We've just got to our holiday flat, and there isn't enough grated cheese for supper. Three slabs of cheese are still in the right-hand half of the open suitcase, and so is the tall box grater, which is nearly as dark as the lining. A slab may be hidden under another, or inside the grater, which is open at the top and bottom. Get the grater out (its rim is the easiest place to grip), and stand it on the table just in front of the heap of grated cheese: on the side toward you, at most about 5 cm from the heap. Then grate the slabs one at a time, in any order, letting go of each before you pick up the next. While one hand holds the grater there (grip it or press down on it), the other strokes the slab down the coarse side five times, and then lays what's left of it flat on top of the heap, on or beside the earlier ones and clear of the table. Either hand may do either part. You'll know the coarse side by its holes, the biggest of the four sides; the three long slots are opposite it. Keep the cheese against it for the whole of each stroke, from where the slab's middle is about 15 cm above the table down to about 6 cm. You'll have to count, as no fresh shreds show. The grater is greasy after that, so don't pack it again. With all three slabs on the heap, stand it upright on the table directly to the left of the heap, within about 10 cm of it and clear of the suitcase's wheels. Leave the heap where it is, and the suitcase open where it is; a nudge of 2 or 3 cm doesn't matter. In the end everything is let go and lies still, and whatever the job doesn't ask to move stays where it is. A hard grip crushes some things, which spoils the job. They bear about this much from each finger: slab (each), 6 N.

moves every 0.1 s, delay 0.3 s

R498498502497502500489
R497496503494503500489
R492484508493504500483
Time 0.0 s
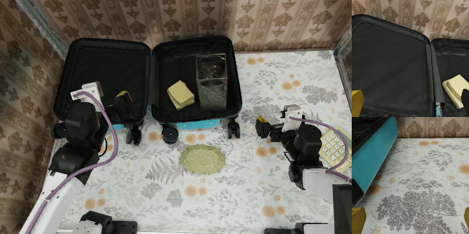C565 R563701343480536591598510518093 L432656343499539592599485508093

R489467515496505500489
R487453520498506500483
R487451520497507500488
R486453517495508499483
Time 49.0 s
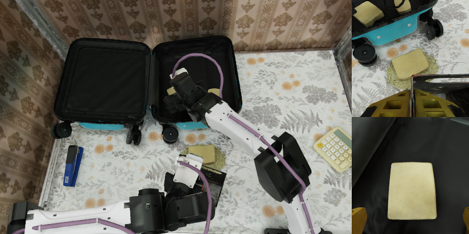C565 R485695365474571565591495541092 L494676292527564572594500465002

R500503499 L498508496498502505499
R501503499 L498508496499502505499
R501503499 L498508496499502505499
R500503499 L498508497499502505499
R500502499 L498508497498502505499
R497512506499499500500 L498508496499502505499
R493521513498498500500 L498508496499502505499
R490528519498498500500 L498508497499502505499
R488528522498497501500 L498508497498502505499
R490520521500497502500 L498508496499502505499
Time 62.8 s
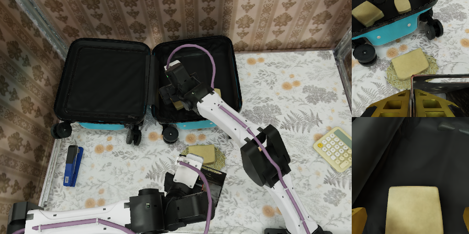C565 R479699375473572564591496542092 L494676292527564572594500465002

R501511497 L498508496499502505499
R501510497 L498508497499502505499
R502510497 L498508497499502505499
R502516497 L498508497499502505499
R502522498 L498508497499502505499
R502528498 L498508496499502505499
R501529500 L498508496499502505499
R499524503 L498508497499502505499
R497521505 L498508497499502505499
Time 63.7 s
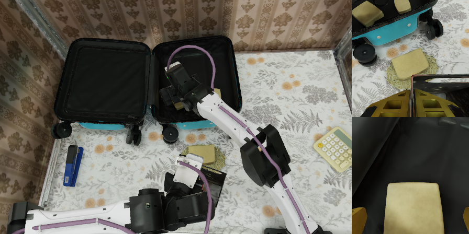C565 R480702374474574563591496542092 L494676292527564572594500465002

R496519505 L498508497499502505499
R497518505 L498508497499502505499
R497517505 L498508496499502505499
R497515505 L498508496499502505499
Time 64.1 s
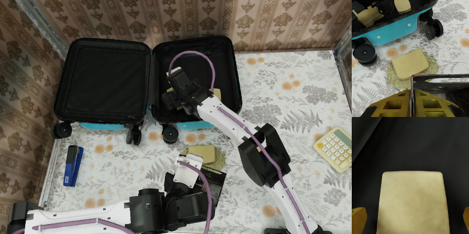C565 R481707373475575561591495542092 L494676292527564572593500465002

R497513505501500501488 L498508497499502505499
R498512504501500501489 L498508497499502505499
R498511504501500501493 L498508496499502505499
R498511504 L498508497499502505499
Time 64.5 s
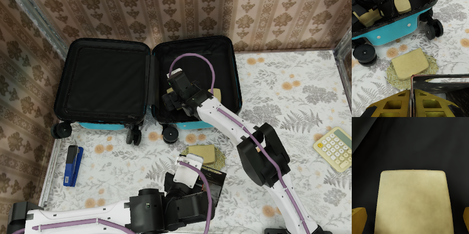C565 R481709373475574562591496542090 L494676292527564572593500465002

R498511504 L498508497499502505499
R499510503 L498508497499502505499
R500507502 L498508496499502505499
R500502501 L498508496499502505499
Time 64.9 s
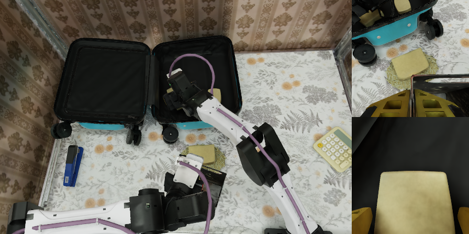C565 R481710374474574562591496542081 L494676292527564572593500465002

R500498501 L498508497499502505499
R500497501 L498508497499502505499
L498508497499502505499
L498508497499502505499
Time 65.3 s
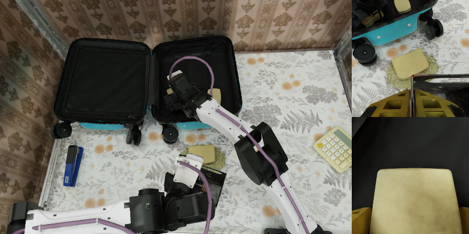C565 R480713374474574562591496542081 L494676292527564572593500465002

L498508496499502505499
L498508496499502505499
L498508497499502505499
L498508497499502505499
L498508496499502505499
L498508497499502505499
L498508497499501505499
L498508497499502505499
R500498499500499500493 L498508497499502505499
R500498499500499500493 L498508496499502505499
L498508497499502505499
L498508497499502505499
L498508497499502505499
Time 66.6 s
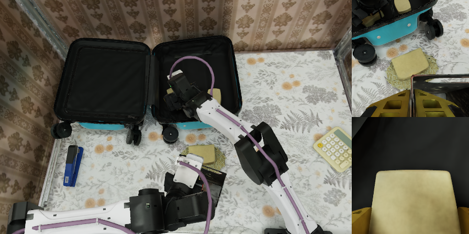C565 R480713374474574563591496542077 L494676292527564572593500465002

L498508497499502505499
L498508496499502505499
L498508497499502505499
L498508497499502505499
L498508497499502505499
L498508497499502505499
L498508497499502505499
L498508497499502505499
L498508497499502505499
L498508497499502505499
L498508497499502505499
L498508497499502505499
L498508497499501505499
L498508497499502505499
R500499500500500500506 L498508497499502505499
R500499500500500500506 L498508497499502505499
L498508497499502505499
R498496501 L498508497499502505499
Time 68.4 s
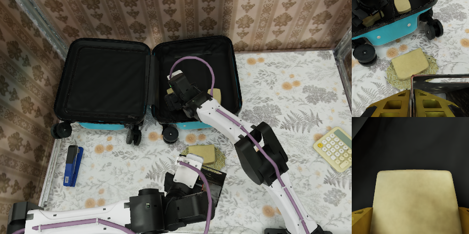C565 R480713374474574562590496543076 L494676292527564572593500465002

R498495502 L498508497499502505499
R498495502 L498508497499502505499
R498495502 L498508496499502505499
R498496502 L498508497499502505499
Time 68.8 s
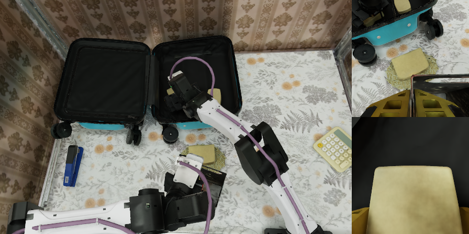C565 R481714374474574562590496543080 L494676292527564572593500465002

R498496502 L498508497499502505499
R498496501 L498508497499502505499
R498496502 L498508497499502505499
R498496501 L498508497499502505499
R498496501 L498508497499502505499
R498496501 L498508496499502505499
R498496502 L498508497499502505499
R498496501 L498508497499501505499
R498496501 L498508497499502505499
R498496501 L498508497499502505499
R498496501 L498508497499501505499
R498497501 L498508497499501505499
R498497501 L498508497499502505499
R498498501 L498508497499502505499
R499498501 L498508497499502505499
L498508497499502505499
L498508497499502505499
L498508497499502505499
R499499500500500500493 L498508497499502505499
R499500501500500500493 L498508496499502505499
R499499501500500500495 L498508496499502505499
R500499501 L498508497499502505499
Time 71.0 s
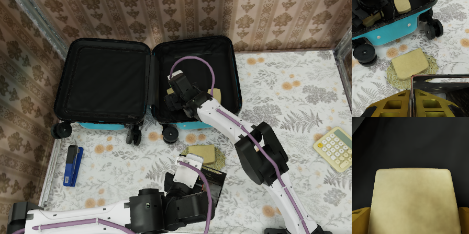C565 R481713374474574562590496543079 L494676292527564572593500464002

L498508497499501505499
L498508497499501505499
L498508497499502505499
L498508497499502505499
L498508497499502505499
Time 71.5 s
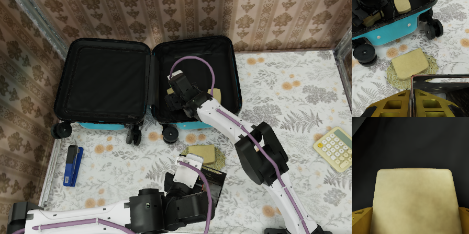C565 R481713374474574562590496543075 L494676292527564572593500464002

L498508497499502505499
L498508497499502505499
L498508497499501505499
L498508497499502505499
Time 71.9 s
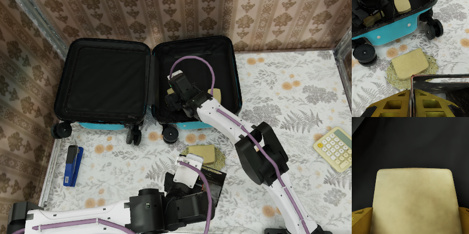C565 R481713374474574562590496543075 L494676292527564572593500464002

L498508497499502505499
L498508497499502505499
L498508497499501505499
L498508497499501505499
L498508497499502505499
L498508497499502505499
L498508497499502505499
R501495499500500500500 L498508497499501505499
R502491497499501499500 L498508497499502505499
R502483496 L498508497499502505499
R503475497 L498508497499502505499
R503471498501501500500 L498508497499501505499
R503468499502501501500 L498508496499502505499
R503473498 L498508497499502505499
R503475498 L498508497499501505499
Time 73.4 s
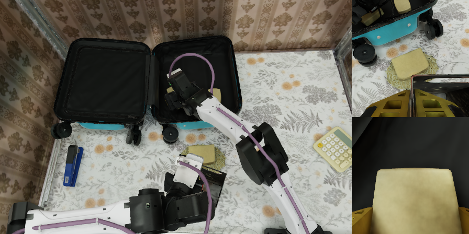C565 R481710374475575561590496543075 L494676292527564572593500464002

R503475498 L498508497499502505499
R503475499 L498508497499502505499
R502475500503501502500 L498508497499501505499
R501478501503501502500 L498508497499501505499
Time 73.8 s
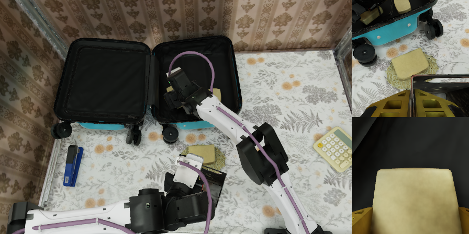C565 R481709374475576560590496543075 L494676292527564572593500464002

R501486501 L498508497499502505499
R501497501 L498508497499502505499
R501506500 L498508497499502505499
R501509500 L498508497499502505499
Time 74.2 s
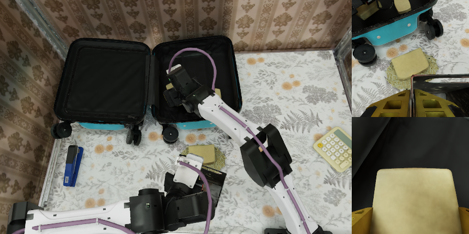C565 R481703374474574562590496543075 L494676292527564572593500464002

R500508500 L498508497499502505499
R500508500 L498508497499502505499
R500508500 L498508497499501505499
R500508500 L498508497499502505499
R500508500 L498508497499501505499
R500508500 L498508497499502505499
R500507500 L498508497499501505499
R502499497498499498500 L498508497499501505499
R504492494496499496500 L498508497499502505499
R510474487497495493500 L498508497499501505499
R515458482499491491500 L498508497499501505499
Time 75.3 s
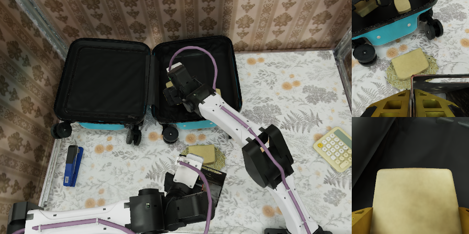C565 R481701374474573563591496542074 L494676292527564572593500464002

R528451468500486487500 L498508497499502505499
R538437455502482485500 L498508497499502505499
R546433444504479484500 L498508497499502505499
R551441438504478483500 L498508497499501505499
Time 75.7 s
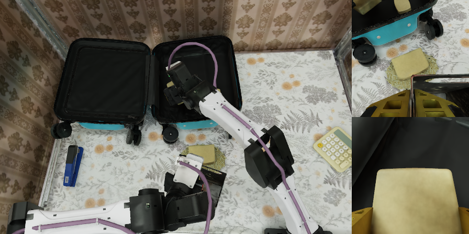C565 R483698371477577560589492545074 L494676292527564572593500464002

R553462433503477481500 L498508497499502505499
R555483430501477478500 L498508497499502505499
R556498428499476476500 L498508497499501505499
R555501427499476475500 L498508497499502505499
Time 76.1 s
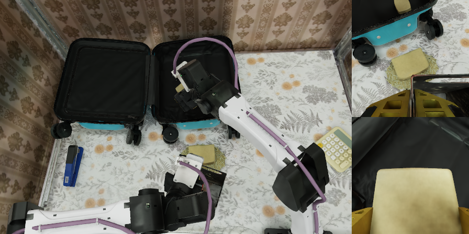C565 R495676356476576560578479558074 L494676292527564572593500464002

R554499427501476476500 L498508497499502505499
R554498426502476476500 L498508497499501505499
R553500424503477476500 L498508497499501505499
R551505423503477476500 L498508497499502505499
